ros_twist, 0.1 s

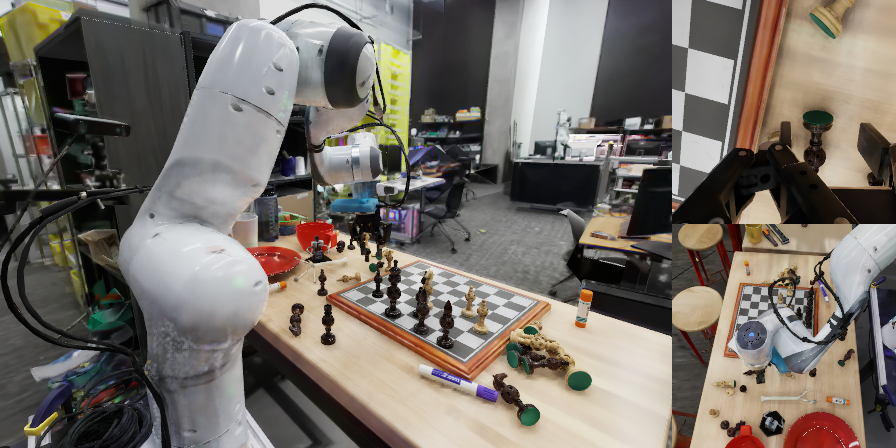R 587 247 62, 3 -12 -99, -20 97 -12, 48. Camera -103 -384 399, 64 73 -26, 75 -66 0

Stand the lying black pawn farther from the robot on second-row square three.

twist: {linear: {x: 0.006, y: -0.002, z: -0.023}, angular: {x: 0.00, y: 0.00, z: 0.00}}
gripper: {position: 0.054}
